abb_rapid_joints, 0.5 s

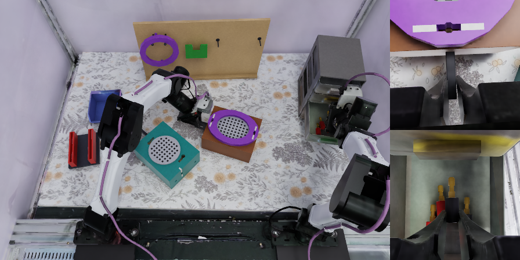R joints -25 82 43 -2 -13 -11, 355 -432 106, 77 -10 -62, -13 -99 0, 16. L joints -25 135 108 -57 48 82, 386 18 46, -25 -70 -67, -94 34 0, 10. Camera -173 12 972, 50 2 -87, 1 -100 -2
T_ROB_R: MoveAbsJ [-25.0,82.2,43.4,-1.5,-13.0,-11.2], vmax, fine, tool0;
T_ROB_R: g_MoveTo 15.6;
T_ROB_L: MoveAbsJ [-24.7,135.3,108.3,-57.5,48.2,82.3], vmax, fine, tool0;
T_ROB_L: g_MoveTo 9.9;

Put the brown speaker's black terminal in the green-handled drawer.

T_ROB_R: MoveAbsJ [-24.9,83.8,41.5,2.7,-11.8,-9.9], vmax, fine, tool0;
T_ROB_R: g_MoveTo 26.7;
T_ROB_L: MoveAbsJ [-25.0,135.5,108.7,-57.8,48.4,82.5], vmax, fine, tool0;
T_ROB_L: g_MoveTo 0.0;
